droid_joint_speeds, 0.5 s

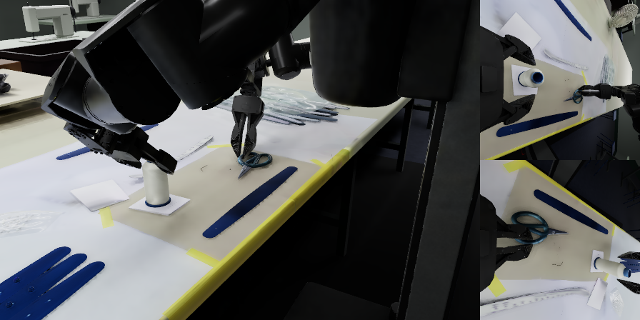R joints -20 -45 45 -109 12 26 70, 335 -108 13, -10 49 -87, 98 20 0, 9. L joints -13 67 -34 -105 24 12 -54, 372 208 82, 6 -71 -71, -100 -9 1, 78. Camera -197 857 461, 45 -81 -39, -87 -49 0

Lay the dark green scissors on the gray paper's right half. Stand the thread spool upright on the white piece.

[0.00, 0.00, 0.00, 0.00, 0.00, 0.00, 0.00, 1.00, -0.11, -0.01, -0.01, -0.61, 0.06, 0.60, 0.14, 0.60]
